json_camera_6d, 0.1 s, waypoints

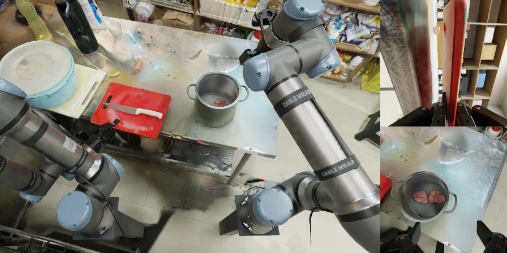R 232 -222 821, -8 17 98, 97 -20 12, 88. L -349 -21 1108, 58 -72 36, 0 -45 -89, 9. Camera 1022, 1 -46 -89
{"right": {"position": [0.232, -0.222, 0.821], "rotation": [-0.216, -0.965, 0.151, 0.973, -0.200, 0.116], "gripper": 0.088}, "left": {"position": [-0.349, -0.021, 1.108], "rotation": [-0.811, -0.522, 0.263, 0.000, -0.450, -0.893], "gripper": 0.009}}

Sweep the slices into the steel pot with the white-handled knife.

{"right": {"position": [0.232, -0.222, 0.821], "rotation": [-0.213, -0.965, 0.153, 0.974, -0.196, 0.115], "gripper": 0.087}, "left": {"position": [-0.352, -0.012, 1.121], "rotation": [-0.812, -0.519, 0.266, -0.003, -0.451, -0.892], "gripper": 0.000}}
